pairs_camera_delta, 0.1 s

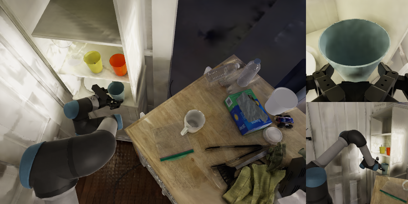R -201 -36 1146, 58 -25 77, 70 64 -32, 84. Camera 997, 0 -45 -89

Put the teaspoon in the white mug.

position x=-26 y=+15 z=-28 rotation rx=+0.1 ry=+0.0 rz=-0.1 grip=+1
